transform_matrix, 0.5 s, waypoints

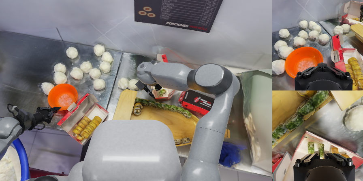R 567 -158 63, 23 -23 -94, 77 64 3, 13. L 409 345 146, 61 -46 -64, -60 -80 0, 0. Camera -22 -46 1253, 43 1 -90, 0 -100 -1
right matrix: -0.595 0.770 0.231 0.567 0.735 0.637 -0.232 -0.158 -0.326 0.032 -0.945 0.063; gripper: 0.013
left matrix: 0.516 -0.601 0.610 0.409 -0.386 -0.799 -0.461 0.345 0.765 0.002 -0.644 0.146; gripper: 0.000

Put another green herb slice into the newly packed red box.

right matrix: -0.597 0.768 0.231 0.569 0.733 0.639 -0.232 -0.160 -0.326 0.031 -0.945 0.051; gripper: 0.011
